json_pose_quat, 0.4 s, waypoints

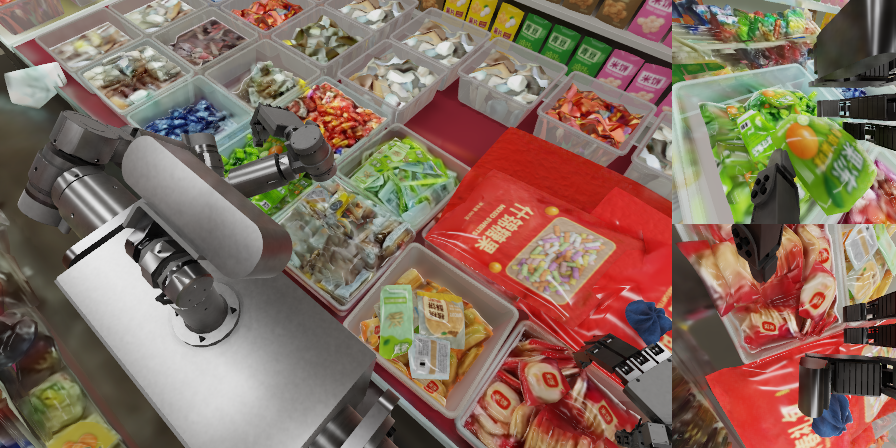R 400 -477 250, -2 0 -100, -80 -60 2, 103, tips -59 -38 150, -92 -154 147, -69 -176 144, -6 -90 65. L 439 448 194, -30 3 -95, -6 100 5, 60, tips -56 79 131, -85 176 130, -37 149 126, -11 105 33. Camera -22 -199 1009, 40 37 -84, 67 -74 0
{"right": {"position": [0.400, -0.477, 0.250], "rotation": [0.005, 0.896, -0.444, -0.007], "gripper": 0.103, "thumb": [-0.059, -0.038, 0.150], "index": [-0.092, -0.154, 0.147], "middle": [-0.069, -0.176, 0.144], "ring": [-0.006, -0.090, 0.065]}, "left": {"position": [0.439, 0.448, 0.194], "rotation": [0.151, 0.032, -0.988, -0.018], "gripper": 0.060, "thumb": [-0.056, 0.079, 0.131], "index": [-0.085, 0.176, 0.130], "middle": [-0.037, 0.149, 0.126], "ring": [-0.011, 0.105, 0.033]}}

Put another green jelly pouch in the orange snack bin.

{"right": {"position": [0.398, -0.475, 0.250], "rotation": [0.008, 0.899, -0.438, -0.002], "gripper": 0.105, "thumb": [-0.059, -0.039, 0.150], "middle": [-0.069, -0.175, 0.144], "ring": [-0.006, -0.090, 0.064]}, "left": {"position": [0.436, 0.444, 0.207], "rotation": [0.151, 0.034, -0.988, -0.022], "gripper": 0.057, "thumb": [-0.056, 0.078, 0.132], "ring": [-0.011, 0.105, 0.032]}}
